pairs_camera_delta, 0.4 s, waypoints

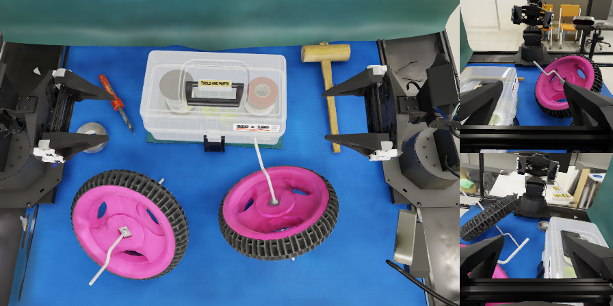R 166 -62 581, -100 2 2, -2 -97 22, 66. L -206 -60 579, 100 1 -3, -2 93 -36, 66. Camera 805, -1 -35 -93

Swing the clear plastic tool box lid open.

R: position x=+0 y=-12 z=+30 rotation rx=-2.0 ry=+10.3 rz=+0.8 grip=-54 | L: position x=-3 y=-17 z=+32 rotation rx=-0.2 ry=-10.8 rz=-1.9 grip=-54
